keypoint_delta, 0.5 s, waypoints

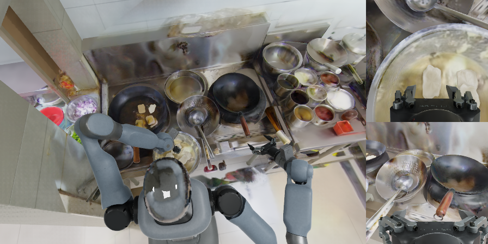R 374 1035 436, -35 58 74, 89 -4 46, 103. L -81 1206 455, 14 96 25, 81 4 -59, 62. Camera 1329, -2 88 47, 100 2 0

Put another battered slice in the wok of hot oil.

L506539510489499504514502487
